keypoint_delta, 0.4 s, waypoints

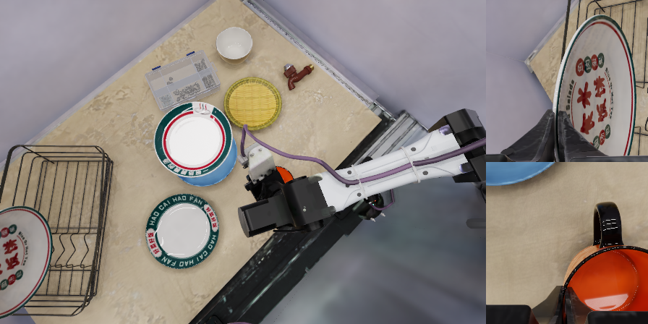R 44 667 91, -33 82 47, 83 1 55, 4. L -438 429 -74, -43 43 80, 81 58 13, 4. Camera 767, -1 97 24, 100 1 0

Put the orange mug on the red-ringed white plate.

R502484503498494509491494504 L474523503476475501490473504
